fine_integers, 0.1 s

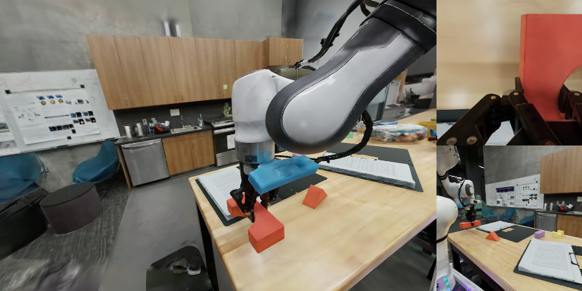R 378 255 67, -1 -2 -100, 21 98 -2, 34. Camera 152 499 369, 81 -51 -30, -56 -82 -10
37765,25503,6713,-3254,-31122,315,3358

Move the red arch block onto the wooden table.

35120,27027,5915,-3430,-31222,-17,2
